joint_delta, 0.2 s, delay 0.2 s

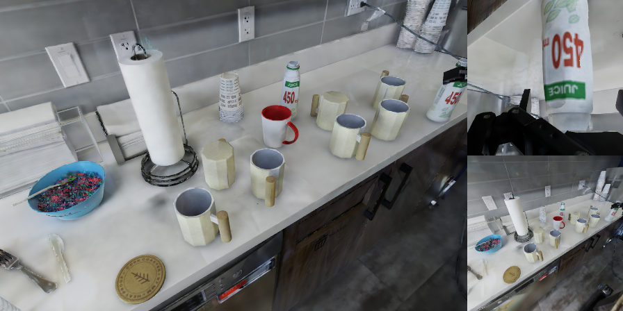R joints -41 11 -5 -141 -10 203 7, 480 -451 144, 58 -52 -62, 66 75 -1, 88. Camera 187 505 521, 67 -36 -65, -51 -86 -5

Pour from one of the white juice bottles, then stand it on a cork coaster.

R511583494570518516499500
